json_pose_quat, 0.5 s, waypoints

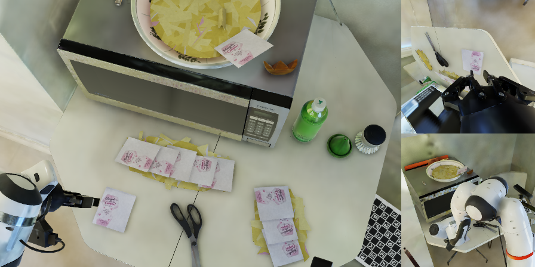R 470 158 65, 28 -46 -84, -7 86 -50, 36. Camera 372 -212 1218, 31 14 -94, 38 -92 -2
{"arm": {"position": [0.470, 0.158, 0.065], "rotation": [0.129, -0.072, 0.957, -0.250], "gripper": 0.036}}

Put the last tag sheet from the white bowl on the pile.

{"arm": {"position": [0.509, 0.130, 0.255], "rotation": [0.062, 0.099, 0.977, -0.179]}}
